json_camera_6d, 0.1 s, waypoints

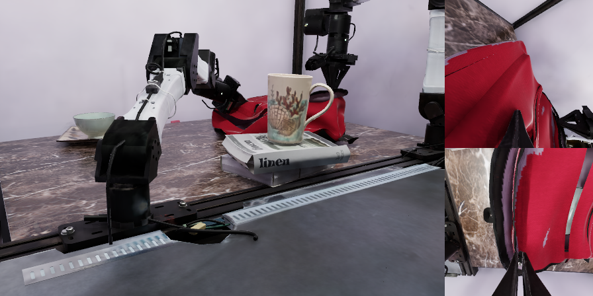R 314 -175 1124, -6 98 20, -58 -20 79, 8. L 71 -148 1238, 73 16 66, 47 -82 -32, 0. Camera 269, -1 -97 -25
{"right": {"position": [0.314, -0.175, 1.124], "rotation": [-0.810, 0.074, -0.582, -0.584, -0.195, 0.788], "gripper": 0.008}, "left": {"position": [0.071, -0.148, 1.238], "rotation": [-0.494, -0.548, 0.676, 0.470, -0.821, -0.322], "gripper": 0.000}}

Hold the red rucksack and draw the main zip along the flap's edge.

{"right": {"position": [0.312, -0.175, 1.124], "rotation": [-0.809, 0.068, -0.584, -0.585, -0.191, 0.788], "gripper": 0.007}, "left": {"position": [0.067, -0.134, 1.239], "rotation": [-0.494, -0.524, 0.694, 0.477, -0.831, -0.287], "gripper": 0.000}}
